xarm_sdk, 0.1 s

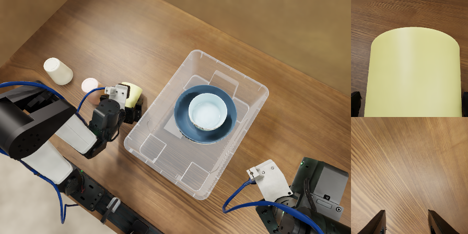R 257 -240 203, 22 -13 -97, 84 -48 25, 40. L 316 285 26, 81 27 -53, 32 -95 0, 94. Camera 155 -39 755, 25 19 -95, 55 -83 -2
right.set_servo_cartesian([256.7, -240.2, 202.7, 165.3, 0.2, 59.9])
right.set_gripper_position(358)
left.set_servo_cartesian([315.8, 284.7, 25.7, 179.5, -58.2, 19.2])
left.set_gripper_position(848)

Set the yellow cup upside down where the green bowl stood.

right.set_servo_cartesian([256.7, -240.3, 202.9, 165.3, 0.3, 59.9])
right.set_gripper_position(360)
left.set_servo_cartesian([317.6, 288.2, 31.7, 180.4, -59.9, 19.3])
left.set_gripper_position(850)
